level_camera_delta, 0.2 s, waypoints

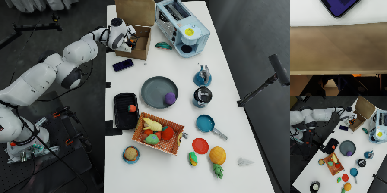R -120 1091 994, 12 95 28, -97 5 24, 67. Camera 1122, 1 89 46, 100 -1 0

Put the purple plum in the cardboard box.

R499497499500500500501
